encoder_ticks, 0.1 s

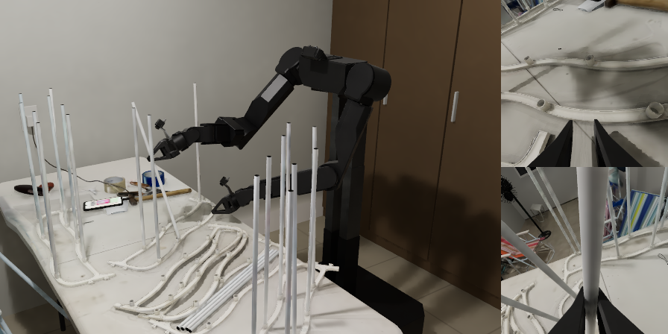R joints -44 9 33 -69 -39 -40 27, 687 -160 315, 93 -6 -37, -17 -94 -28, 10. L joints 19 8 -56 54 1 12 -13, 428 -165 41, 71 -52 -48, -67 -70 -24, 22. Camera 1376 1486 921, -53 -78 -34, -83 56 0
1542,2147,2426,1261,1605,1597,2357,10,2260,2135,1410,2657,2059,2183,1906,22

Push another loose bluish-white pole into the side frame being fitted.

1542,2147,2426,1261,1605,1597,2357,0,2303,2127,1414,2665,2113,2081,1846,23
